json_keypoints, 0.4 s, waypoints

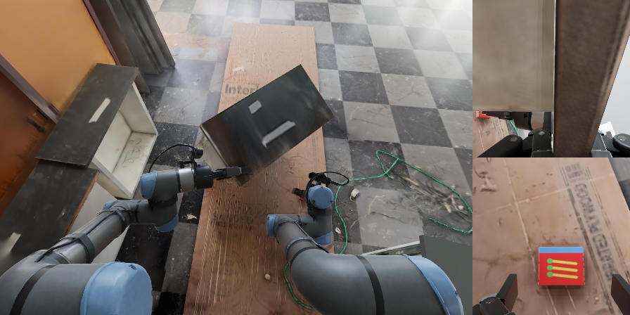R 670 -355 64, 36 -11 -93, -28 -96 0, 88. L 610 -60 384, 37 -91 -19, -30 -31 90, 23. Camera 256 -72 1091, 49 5 -87, 11 -99 0
{"right": {"points": [626.3, -341.8, 175.4, 685.0, -303.3, 64.2, 654.5, -406.5, 64.4]}, "left": {"points": [566.3, 48.9, 407.3, 603.8, -67.0, 403.3, 616.7, -53.5, 364.6]}}

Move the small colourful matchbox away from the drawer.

{"right": {"points": [639.3, -345.0, 142.8, 696.9, -311.0, 31.7, 669.0, -405.2, 31.8]}, "left": {"points": [566.3, 49.0, 407.2, 607.3, -63.4, 393.0, 613.3, -57.1, 375.0]}}
